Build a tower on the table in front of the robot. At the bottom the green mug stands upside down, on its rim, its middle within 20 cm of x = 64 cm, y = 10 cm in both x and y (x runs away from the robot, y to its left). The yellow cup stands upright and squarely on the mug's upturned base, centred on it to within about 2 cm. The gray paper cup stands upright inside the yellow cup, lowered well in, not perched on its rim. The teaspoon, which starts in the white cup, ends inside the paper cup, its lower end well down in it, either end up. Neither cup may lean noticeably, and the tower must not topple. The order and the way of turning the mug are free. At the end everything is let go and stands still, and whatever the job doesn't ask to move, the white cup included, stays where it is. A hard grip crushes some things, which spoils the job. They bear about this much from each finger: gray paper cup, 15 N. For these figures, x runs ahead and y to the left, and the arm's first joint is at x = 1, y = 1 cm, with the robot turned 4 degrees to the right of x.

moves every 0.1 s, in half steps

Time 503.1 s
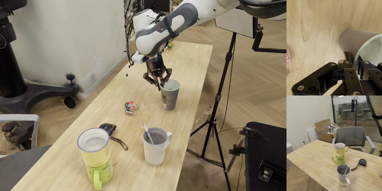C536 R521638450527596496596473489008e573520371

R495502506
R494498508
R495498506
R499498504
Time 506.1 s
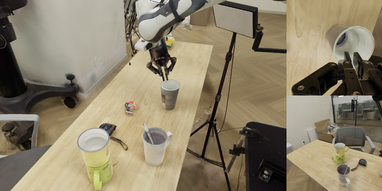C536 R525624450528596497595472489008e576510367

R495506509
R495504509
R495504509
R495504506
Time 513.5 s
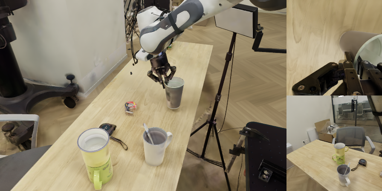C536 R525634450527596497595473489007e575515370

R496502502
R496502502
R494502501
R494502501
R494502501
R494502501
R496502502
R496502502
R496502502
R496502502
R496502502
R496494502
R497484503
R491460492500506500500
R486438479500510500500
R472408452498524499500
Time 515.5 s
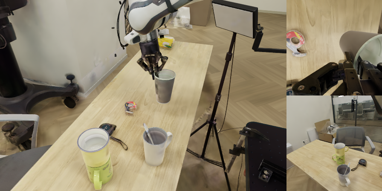C536 R511615439520597490590477463007e574507364

R432398352501574493500
R436406350501576493500
R437410352501578493500
R437414352501578493500
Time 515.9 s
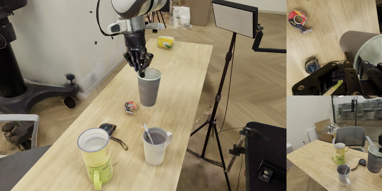C536 R495602420514598483571478433007e572499355

R440416351502578491500
R439420350502578491500
R439424350502578491500
R439430350502578491500
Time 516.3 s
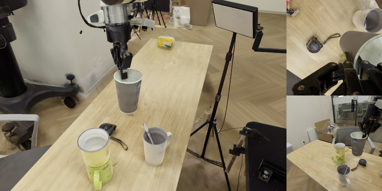C536 R481591399507597478542477412007e571493347

R436436353503578493500
R437448362503574493500
R438460370505570494500
R450484390505560494500
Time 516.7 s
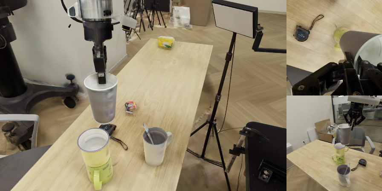C536 R467582378501597477509477403007e570489339

R462502407504550495500
R480522435504536495500
R494532457504526495500
R506532477504518495500
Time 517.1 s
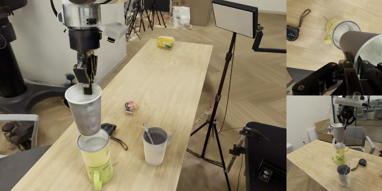C536 R461584368498597478493478403007e569489335

R513526487503512497500
R513518493503508497500
R514512496503506497500
R513506497503506497500
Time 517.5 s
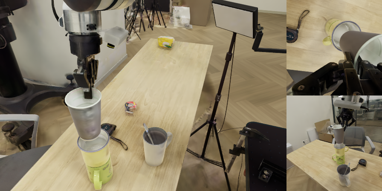C536 R461587368497597478491478403007e568489335

R513506497503506497500
R513504497503506497500
R513504497
R511500499
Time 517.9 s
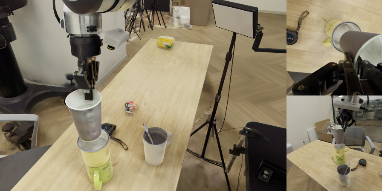C536 R461588367498597478489478403007e569488335

R508498499
R506494499
R506494499
R503496500
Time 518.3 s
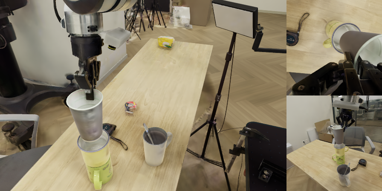C536 R462587367498598479488479403007e569488334

hold
hold
R499504502
R499504502
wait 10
R496506502
R496508502
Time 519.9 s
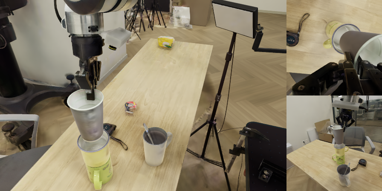C536 R463588367498598479488479403007e569488334

R494522501
R494532501
R494552501
R496566499
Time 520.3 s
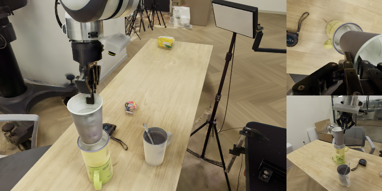C536 R462592367498598479488478403007e568489335

R498578499
R500582500
R502578501
R503572503
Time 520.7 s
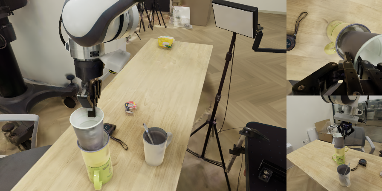C536 R461604367498598478487478403007e565492337

R503558503
R503546503
R502530504
R502518504
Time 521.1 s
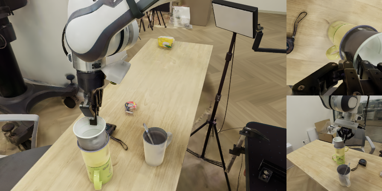C536 R461611367498598478487478403007e563495339

R503508503
R503504503
R503502503503496500533
R505502504503496500533
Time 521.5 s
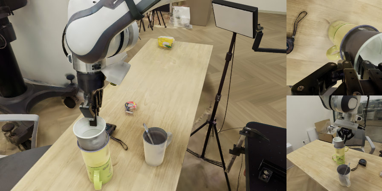C536 R461612367498598478487478403014e562495339

R505502504503496500530
R504502501500498500522
R504502501500498500513
R503500500500498500505
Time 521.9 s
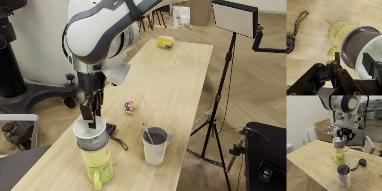C536 R461612367498598479489479403040e562495339

hold
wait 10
R500488503
R502480504
R506452512500502500500
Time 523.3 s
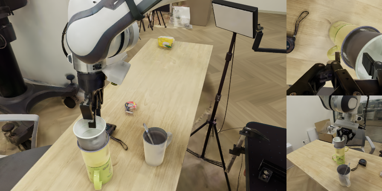C536 R461611367498598479489479403040e563494339

R509426518
R536414529503512497500
R561412536504522495500
R603450542508540493505
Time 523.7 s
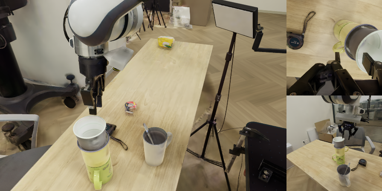C536 R464601373496598483484482403040e567490336

R637488541512554492505
R659538536516566490500
R667572532519574489500
R652586522519570489500
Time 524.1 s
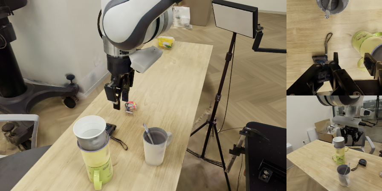C536 R484606380497600492455491411045e576483332

R631588516516562490500
R592568507512546492500
R559550504509534495500
R528524500507522498500
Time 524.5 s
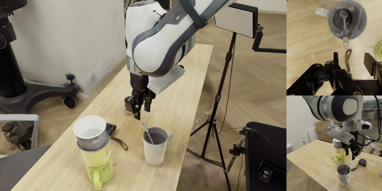C536 R499617382500600498437498422045e578482331

R510508498504514498500
R501498498503510500500
R499494502502506501500
R500494503
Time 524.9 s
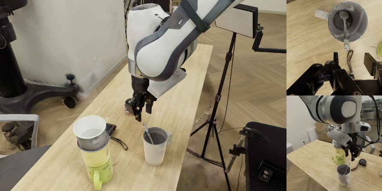C536 R499618382500600499435499424045e578481331

R503496503
R502496501
hold
hold
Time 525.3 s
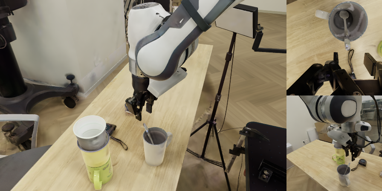C536 R499618382500600499433499426045e579481331

hold
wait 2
R500508500
R498516499
R498530499
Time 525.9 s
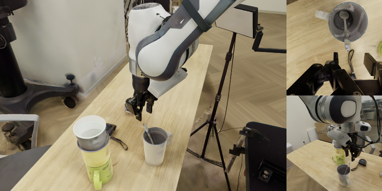C536 R500618382500600500433499426045e578481331

R498542499
R497558500
R496568502
R495568503
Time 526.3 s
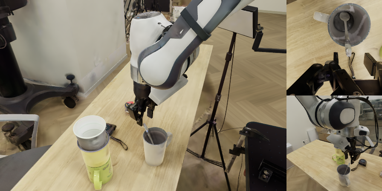C536 R500624381499600500433499426045e576483332

R493562505
R492550507
R491538508
R489526507
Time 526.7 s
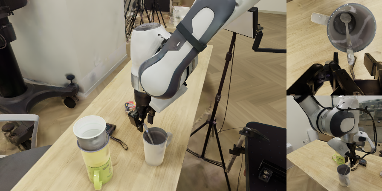C536 R501630381499600499433499425045e574485335

R489518507
R489512507500502497460
R490510510500502497460
R490510510498500499460
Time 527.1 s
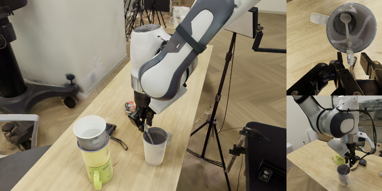C536 R500630381500600500433500426028e573486335

R491510508498500499467
R492510507498500499476
R496506505498500499485
R499506502498500499488
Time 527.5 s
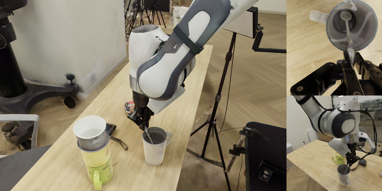C536 R499631382500600500433500426012e572486336

R499506502498500499488
R500506500498500499488
R500506500
R500504500
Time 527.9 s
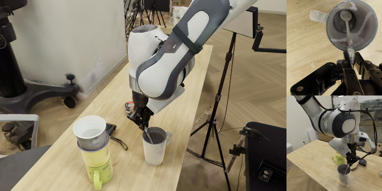C536 R499631382500600500433500426012e572486335

R500504500
R500504500
R500498500
R501492498
R501468498
R501442498
R501402498
R505366497
R508348493
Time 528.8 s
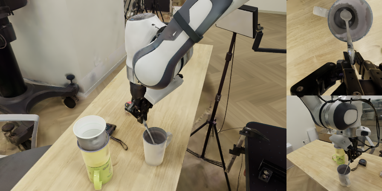C536 R498622384501600500433501426012e575484333

R511346486
R514374483
R515406479
R512444476
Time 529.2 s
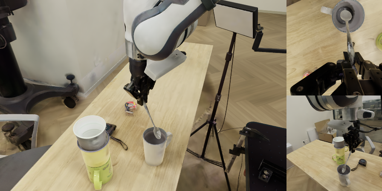C536 R498605385501600502432502426012e583478327

R510470475
R509484476494498501490
R507488475494498501490
R506488477494498501490
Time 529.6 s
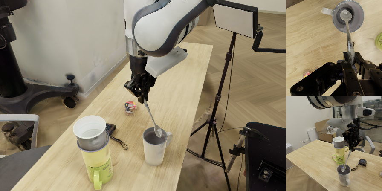C536 R498603385501600502432502426012e584478326

R506488477494498501490
R506488479
R507488485
R508490493
